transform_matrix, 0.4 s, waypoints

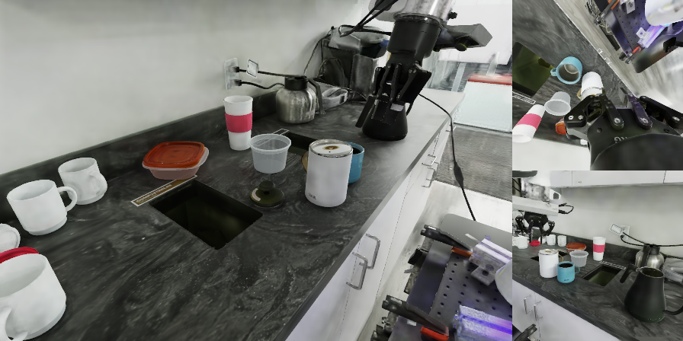R 325 -10 207, 7 27 -96, -73 67 13, 37. Camera 165 555 385, 58 -66 -48, -76 -65 -2
matrix: -0.677 -0.732 0.072 0.325 -0.694 0.668 0.267 -0.010 -0.244 0.131 -0.961 0.207; gripper: 0.037

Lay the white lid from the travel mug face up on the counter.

matrix: -0.307 -0.951 -0.041 0.389 -0.778 0.226 0.586 0.033 -0.548 0.212 -0.809 0.197
